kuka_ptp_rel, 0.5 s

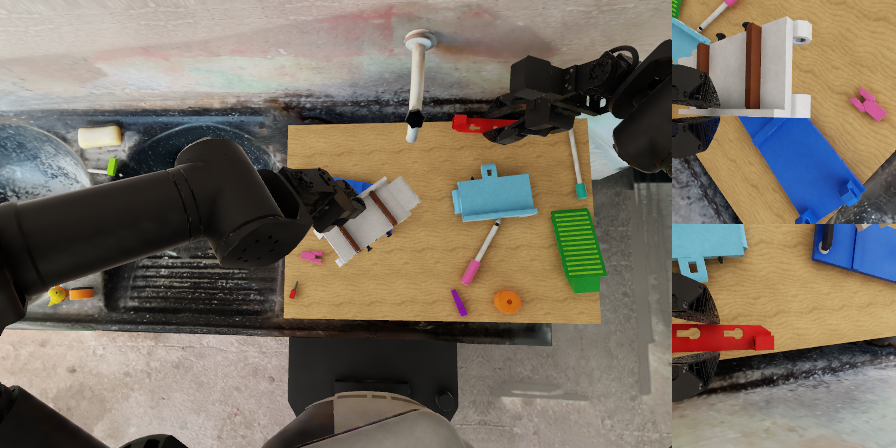R joints 73 -134 -55 -75 -53 10 53, 565 -229 112, 10 45 -89, 99 -9 7, 27. L joints 44 153 45 -114 -46 -34 -11, 413 23 172, 19 -33 -93, 80 60 -5, 6. Camera 281 -5 890, 12 9 -99, 1 -100 -9

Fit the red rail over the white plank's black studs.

R: PTP_REL {A1 -18.51, A2 3.22, A3 18.85, A4 -21.71, A5 12.03, A6 -2.83, A7 -21.68}
R: GRIP(0.0)
L: GRIP(0.0)
